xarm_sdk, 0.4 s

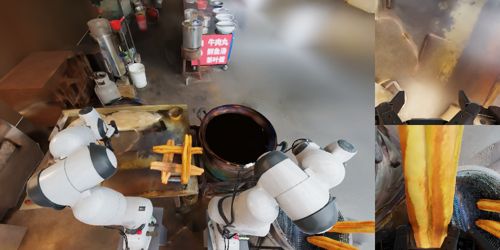R 248 -723 248, 3 -11 -99, -62 -78 7, 53. L 406 504 232, 0 1 -100, -85 -53 0, 90. Camera -120 -38 1156, 62 2 -78, 4 -100 0
right.set_servo_cartesian([247.7, -723.0, 248.1, 176.0, -5.3, -38.1])
right.set_gripper_position(504)
left.set_servo_cartesian([406.4, 504.4, 232.3, 179.9, 0.4, -58.1])
left.set_gripper_position(850)

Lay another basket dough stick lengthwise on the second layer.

right.set_servo_cartesian([279.8, -656.6, 249.6, 178.0, -1.9, -34.9])
right.set_gripper_position(502)
left.set_servo_cartesian([406.5, 504.4, 232.4, 179.9, 0.4, -58.1])
